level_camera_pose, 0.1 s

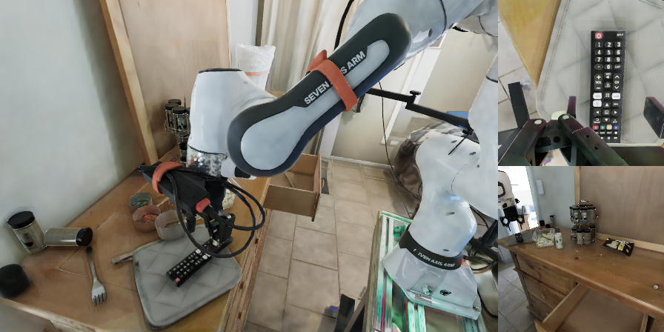R -84 415 355, -13 98 -16, -76 0 64, 68. Camera 505, 3 53 85, 100 -5 0
R479604339487598484424500564068

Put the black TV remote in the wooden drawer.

R479604339487598484424500565068
